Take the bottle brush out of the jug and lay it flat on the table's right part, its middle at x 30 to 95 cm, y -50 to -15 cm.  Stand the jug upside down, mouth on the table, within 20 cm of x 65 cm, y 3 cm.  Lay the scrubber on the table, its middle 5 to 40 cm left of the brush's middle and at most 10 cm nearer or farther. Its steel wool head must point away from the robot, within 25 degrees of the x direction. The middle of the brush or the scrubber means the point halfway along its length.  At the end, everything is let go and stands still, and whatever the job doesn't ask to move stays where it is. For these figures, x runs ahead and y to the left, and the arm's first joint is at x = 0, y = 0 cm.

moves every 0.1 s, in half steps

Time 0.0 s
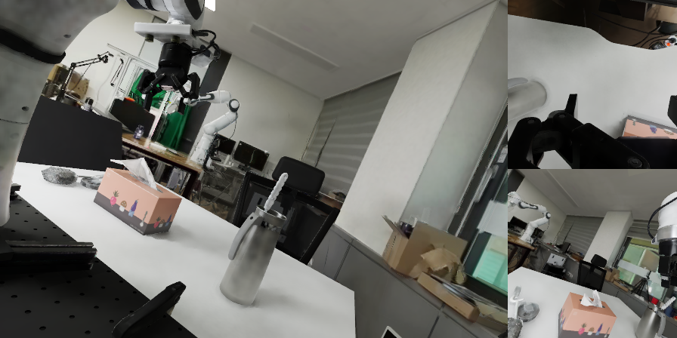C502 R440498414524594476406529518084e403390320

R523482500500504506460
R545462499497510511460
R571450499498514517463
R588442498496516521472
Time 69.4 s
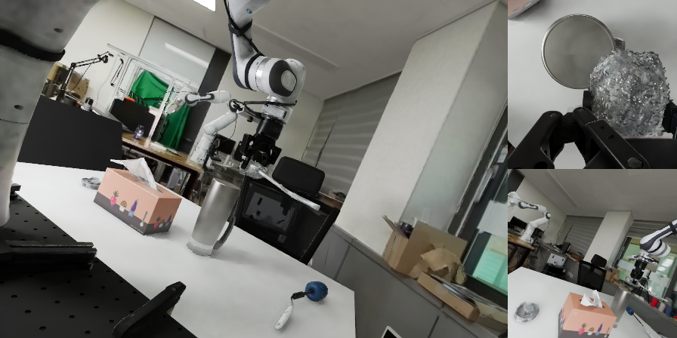C502 R505511461500600503582498557060e438400370

R589530508493540502490
R591538509493544502490
R582540510493540502490
R581550508493540504490
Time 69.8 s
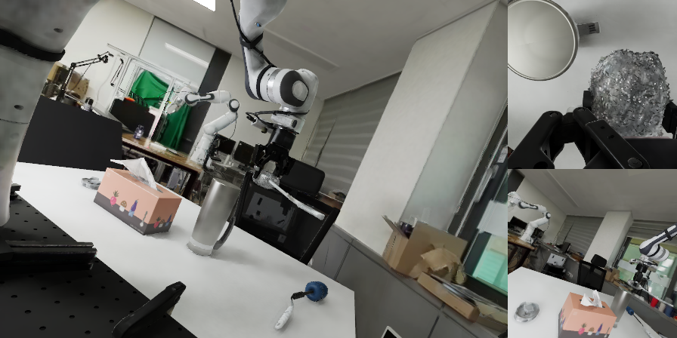C502 R517515460501600503591498540060e442405374

R581560508493544504490
R571556510494540503490
R567568509494540503490
R562578510494540503490
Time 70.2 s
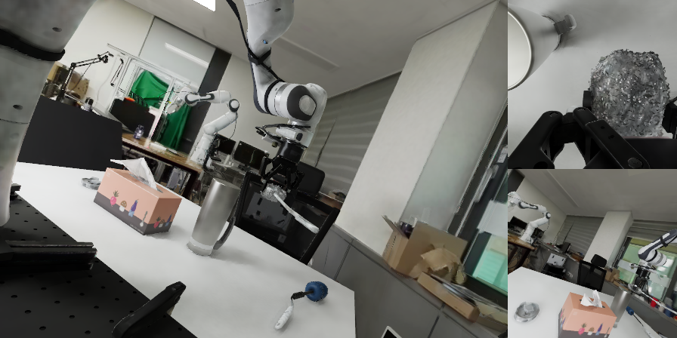C502 R525522459500600502597499524060e447410378

R557576513496538502490
R554586513496538499490
R551594516496540499490
R548600516497540497490
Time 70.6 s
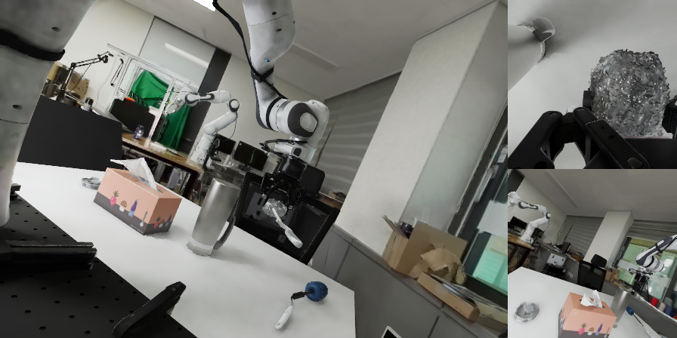C502 R531532458499600501600501506059e452416383

R546604516499540499490
R544608515499538499490
R541608515499538499490
R536584515497530497490
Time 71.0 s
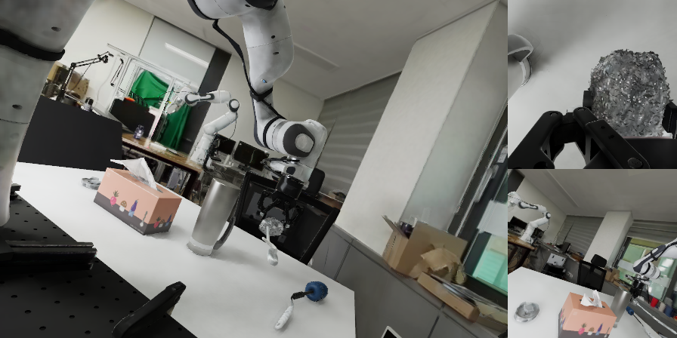C502 R535548458499600501599501485059e456425388

R534584516497530497490
R536588518497532497490
R537596516499536499490
R533582515499528499490
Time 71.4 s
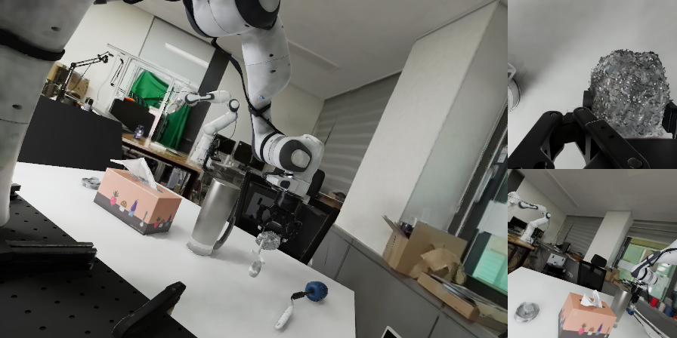C502 R538559458499600501596501471059e459433392

R531588514499522499490
R529586514497518497490
R526582516497518497490
R523572517500514497490
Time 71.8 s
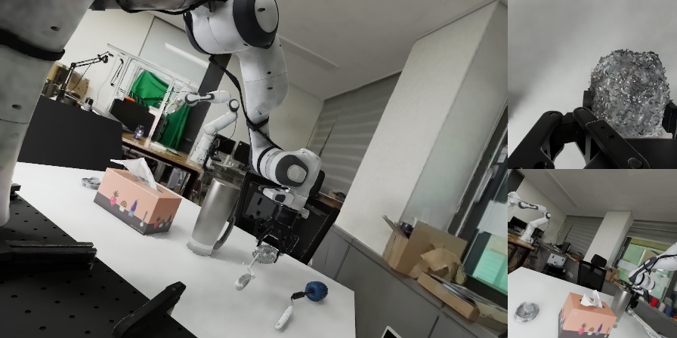C502 R540569457499600500593501462059e461441394

R520564517500510497490
R517556514500506497490e502562524
R514548514e499556521
R513542512
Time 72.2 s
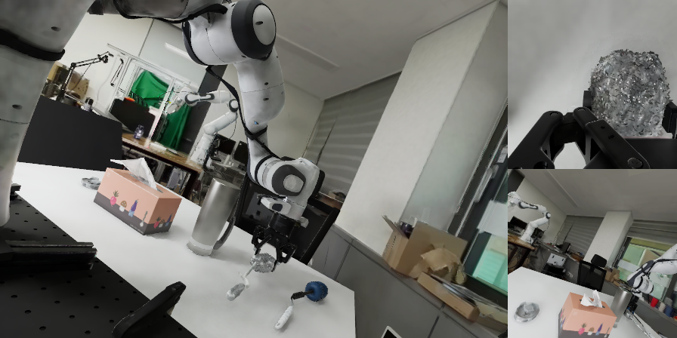C502 R541575457499600501591502459059e462445396

R510540515
R507538515
R509536514
R507536513
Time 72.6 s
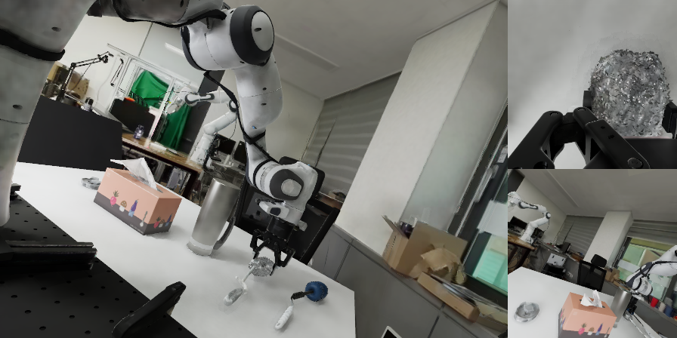C502 R541578458499600501591502458059e462448396

R507532513
R507528513
R507522513e493534516
R507518513
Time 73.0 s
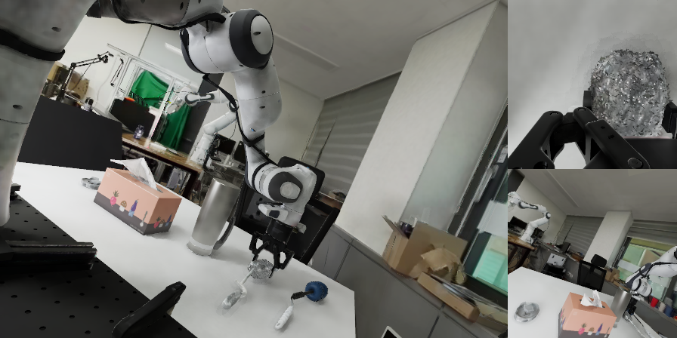C502 R541580458499600501591502458059e462450397

R506516511
R505516513
R503516508
R503512506
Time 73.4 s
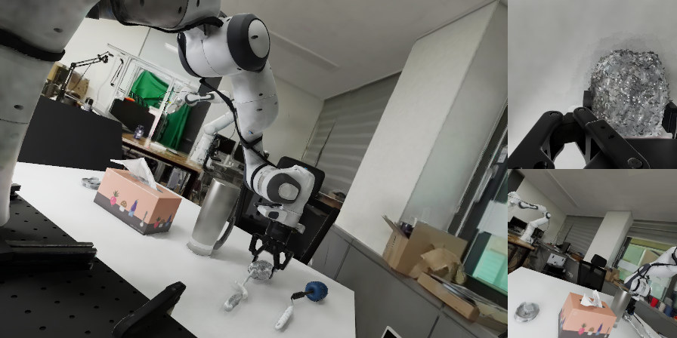C502 R542582459501600501591500459059e462452398

R501508501
hold
R498502496
R497500494
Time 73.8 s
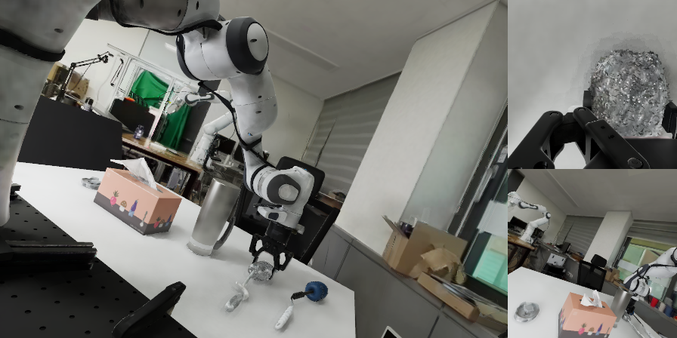C502 R542582460501600500591500459059e461454399

R497500494
R497500494
R497500494
R497500497
R497500497
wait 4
R499500499499500501525
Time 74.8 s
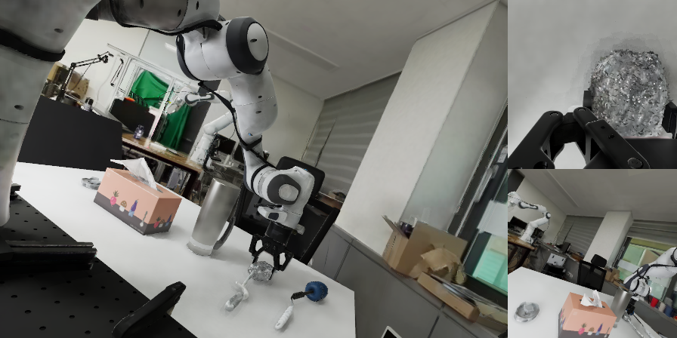C502 R542582460500600500591500459059e461454399

R499500499499500501525
R499500499500500500525
R501498501500500500519
R503496503501500499511
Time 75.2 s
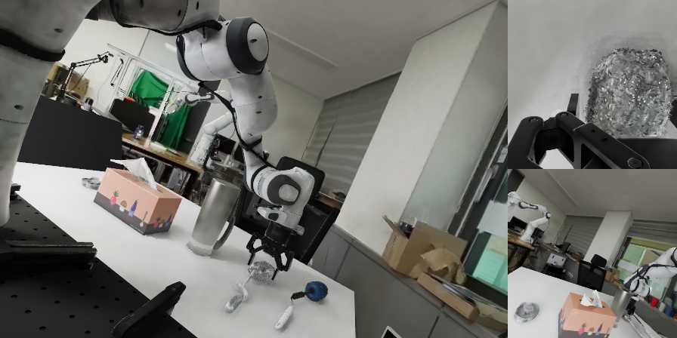C502 R542583459499600499591500459081e462454399

R503496503
R503496503
R503496503
R503496503
R503496503
R503496503
R502496504
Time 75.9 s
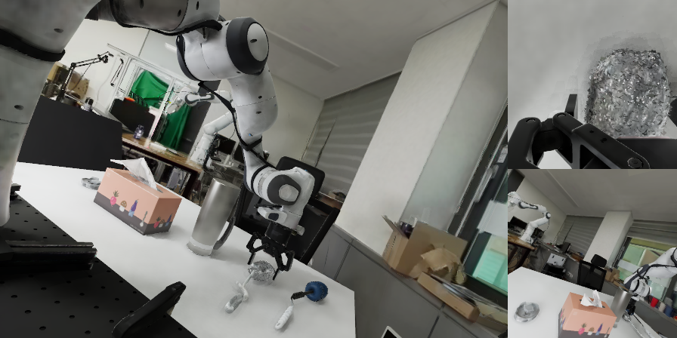C502 R542583459500600500591500459084e462454399

R500496503
R499468501
R499440501
R496398499
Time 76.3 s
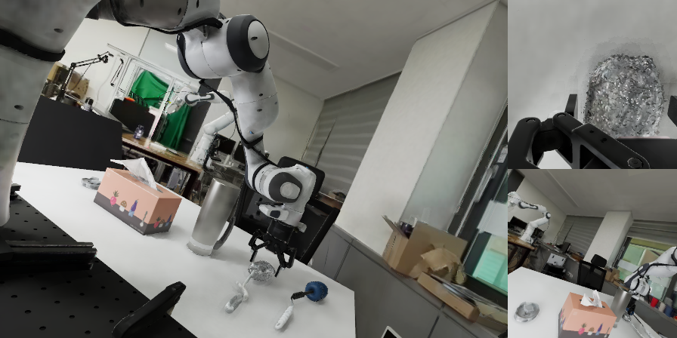C502 R543579461501600502591500459084e461451398

R491366492
R487348482494500503500
R481340476493500504500
R477386475493500504500
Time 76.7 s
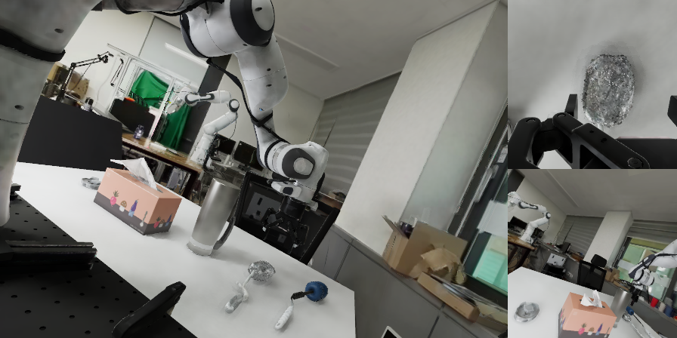C502 R545557463501600504591500459084e459440395

R475436474492500503500
R475482474492500503500
R480508475490500502500
R485512478490500502500
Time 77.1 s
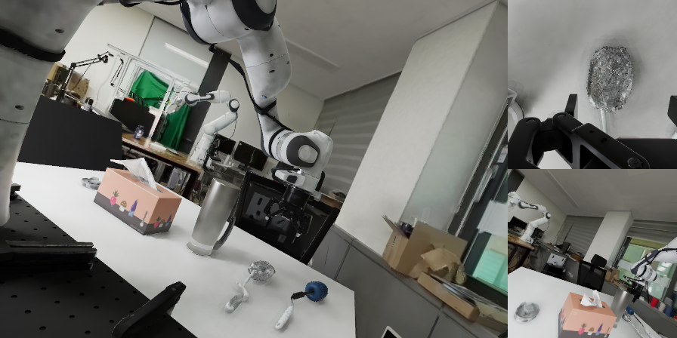C502 R543552461500600504591502459084e457434394

R490508482492500500500
R494502489493500499500
R497498494
R497498497
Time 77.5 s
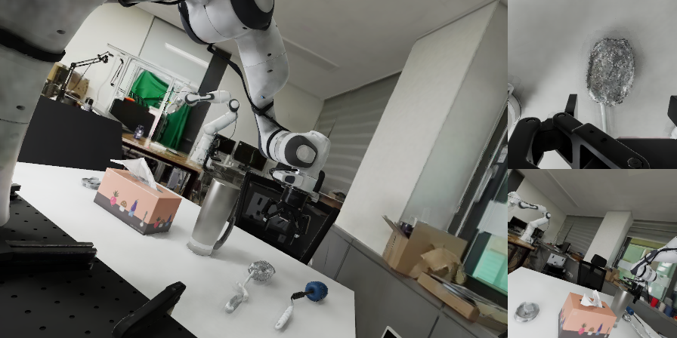C502 R542552459500600501592500460084e456434394

hold
hold
hold
hold
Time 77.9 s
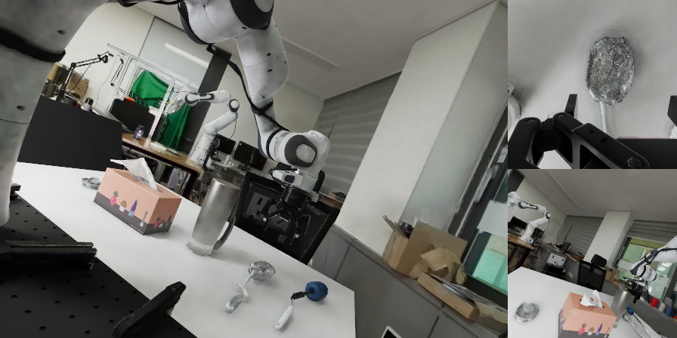C502 R542552459500600500591500459084e456434395

hold
hold
hold
hold
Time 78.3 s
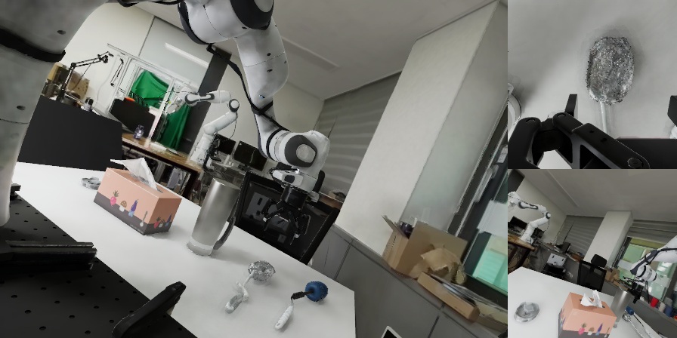C502 R542552459500600500591500459084e456434395

hold
hold
hold
hold
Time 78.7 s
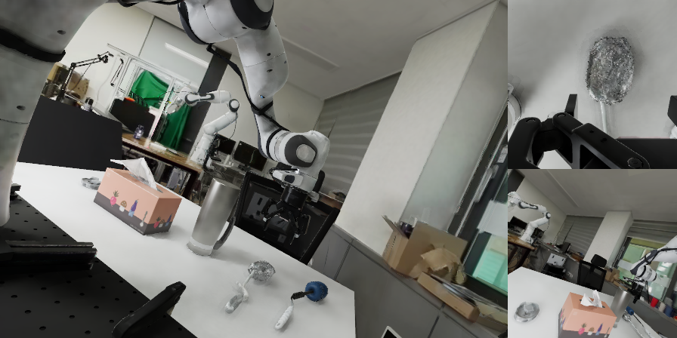C502 R542552459500600500591500459084e456434395

hold
hold
hold
hold
